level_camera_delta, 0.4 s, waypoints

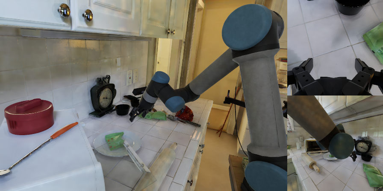R -10 417 884, -35 88 32, 70 2 72, 85. Camera 469, 2 31 95, 100 -6 0

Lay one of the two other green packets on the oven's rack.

R520500560514558499501
